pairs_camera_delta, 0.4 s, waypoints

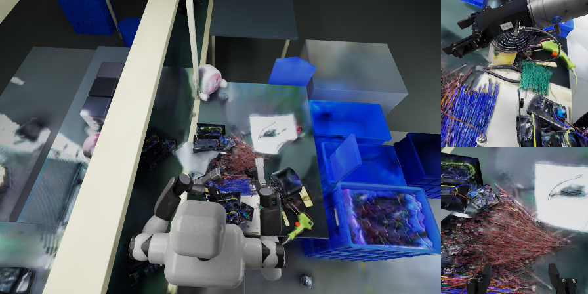R 185 120 1320, -10 -42 90, 99 -9 6, 70. L 12 257 1260, 75 32 57, 21 71 -67, 3. Camera 1376, 2 -49 -87

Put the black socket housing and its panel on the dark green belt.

L: position x=+1 y=-5 z=+3 rotation rx=+0.0 ry=-0.1 rz=-0.2 grip=-3
